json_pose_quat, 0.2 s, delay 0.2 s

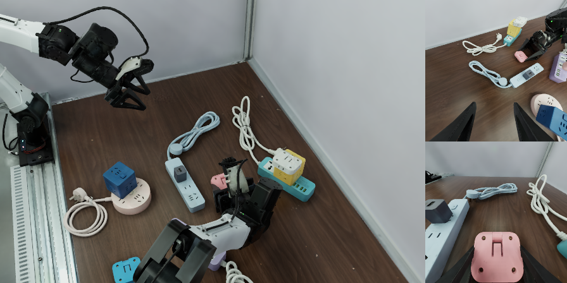R 456 37 22, -4 94 -33, 100 5 1, 64. L 307 260 187, 68 -31 -67, -42 -91 0, 61. Camera 185 -572 896, 24 64 -73, 94 -35 0
{"right": {"position": [0.456, 0.037, 0.022], "rotation": [0.416, -0.563, -0.592, -0.400], "gripper": 0.064}, "left": {"position": [0.307, 0.260, 0.187], "rotation": [0.086, 0.892, -0.195, 0.400], "gripper": 0.061}}

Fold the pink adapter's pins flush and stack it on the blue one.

{"right": {"position": [0.455, 0.037, 0.060], "rotation": [0.416, -0.567, -0.591, -0.395], "gripper": 0.023}, "left": {"rotation": [0.086, 0.891, -0.195, 0.400], "gripper": 0.060}}
